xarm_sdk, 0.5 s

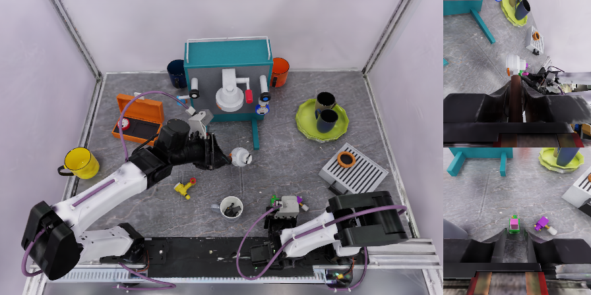R 131 -140 32, 95 1 -32, 1 -100 1, 40. L 225 25 196, 40 -78 -48, -48 -63 61, 22. Camera -162 11 952, 49 3 -87, 1 -100 -2
right.set_servo_cartesian([131.4, -140.1, 31.5, 178.2, -71.3, 2.3])
right.set_gripper_position(406)
left.set_servo_cartesian([224.9, 24.9, 195.9, 128.1, -38.8, 1.3])
left.set_gripper_position(222)

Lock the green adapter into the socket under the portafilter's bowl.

right.set_servo_cartesian([136.6, -138.1, 22.1, 182.5, -74.7, -1.7])
right.set_gripper_position(401)
left.set_servo_cartesian([224.9, 24.9, 195.9, 128.2, -38.7, 1.2])
left.set_gripper_position(0)
